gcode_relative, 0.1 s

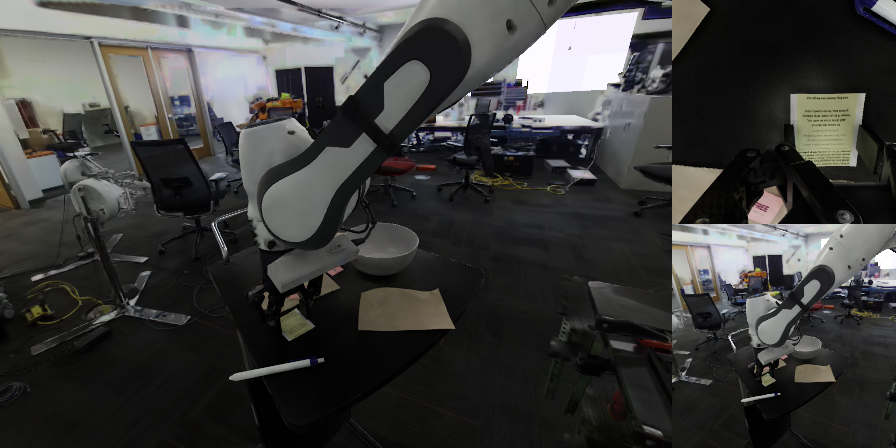R 699 98 10, 1 0 -100, 44 90 0, 53. Camera 417 452 401, 41 -81 -42, -90 -44 -5

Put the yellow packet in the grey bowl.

G91 G1 X0.3 Y0.0 Z16.1 A0.0 B0.0 C0.0 S37.0
